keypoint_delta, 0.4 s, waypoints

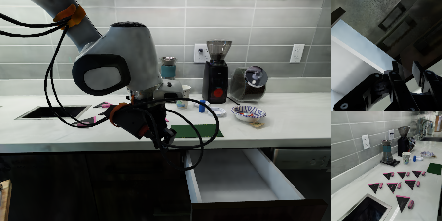R -14 307 460, 17 96 20, -70 -2 71, 28. Camera 351, 0 38 93, 100 0 0

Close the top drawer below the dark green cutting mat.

R572511463498500513479499504
